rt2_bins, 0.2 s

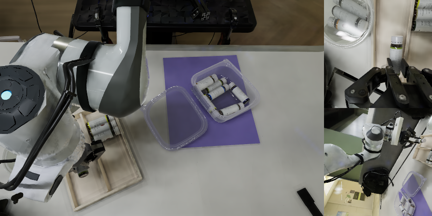R 683 -235 79, -4 -11 -99, -44 90 -8, 22. Camera 812 -48 617, -46 1 -89, 1 100 1

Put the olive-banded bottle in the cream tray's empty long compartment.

0 128 127 123 128 128 127 255
